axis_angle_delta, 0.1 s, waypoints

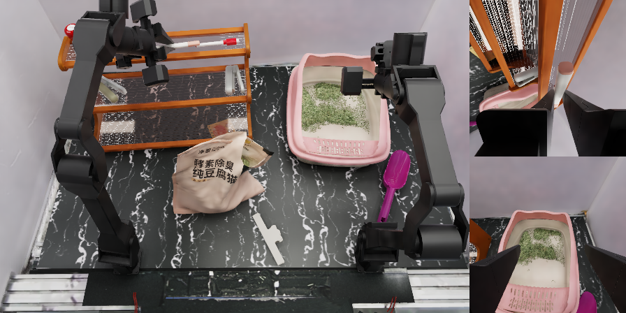R 353 -313 291, 78 -2 -62, -2 -100 0, 86. L 428 173 335, 58 -49 -65, 79 14 59, 8. Camera -270 -11 951, 53 4 -85, 0 -100 -4

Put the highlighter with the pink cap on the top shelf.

right position: 0.0 0.0 0.1; rotation: 0.22 -0.96 0.15 0.1
left position: 3.8 0.2 -0.4; rotation: -0.64 0.26 0.72 2.5; gripper: 0.1
